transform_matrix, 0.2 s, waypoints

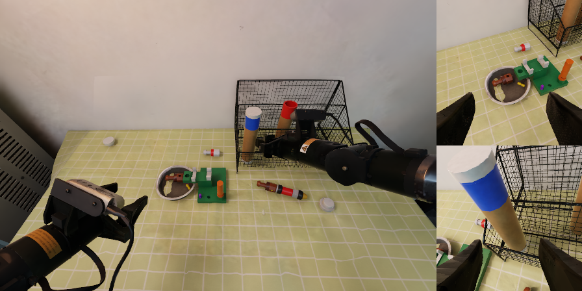R 373 -105 187, 74 39 -55, 29 -92 -26, 55. L 203 217 209, 82 -30 -49, -37 -93 -6, 69. Camera 20 22 548, 69 2 -73, 1 -100 -2
right matrix: 0.608 0.289 0.739 0.373 -0.033 -0.921 0.387 -0.105 0.793 -0.260 -0.551 0.187; gripper: 0.055
left matrix: 0.438 -0.374 0.818 0.203 -0.237 -0.925 -0.296 0.217 0.867 -0.064 -0.494 0.209; gripper: 0.069

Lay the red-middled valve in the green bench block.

right matrix: 0.767 -0.064 0.638 0.355 -0.372 -0.855 0.361 -0.133 0.523 -0.514 -0.680 0.169; gripper: 0.052
left matrix: 0.437 -0.374 0.818 0.203 -0.238 -0.925 -0.296 0.217 0.867 -0.065 -0.494 0.209
